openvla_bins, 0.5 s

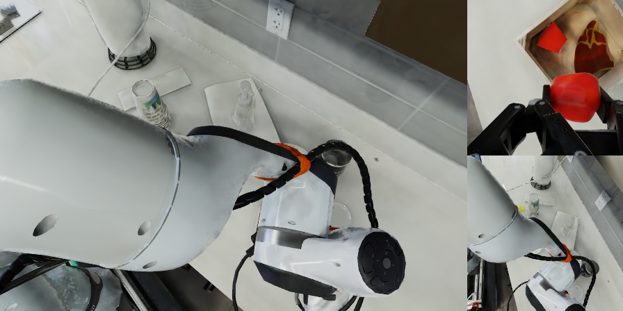R 129 219 676, -13 28 95, 78 -56 27, 44. Camera 820, 0 -44 -90

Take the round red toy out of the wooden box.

139 171 117 128 122 117 11
